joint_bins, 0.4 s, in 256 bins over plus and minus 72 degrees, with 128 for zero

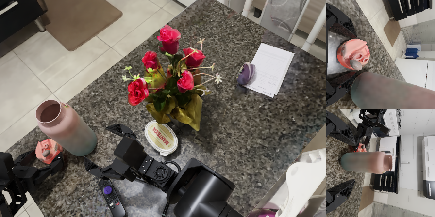R joints -7 -41 47 -120 -26 12 10, 366 69 169, 46 85 -26, 88 -47 0, 92. L joints -47 65 -119 -104 71 -38 44, 393 292 11, 83 -6 -55, -7 -100 1, 92. Camera 127 -206 810, 47 12 -88, 5 -99 -11

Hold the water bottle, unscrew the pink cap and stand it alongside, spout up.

128 128 128 128 128 128 128 255 126 135 127 119 124 130 131 254
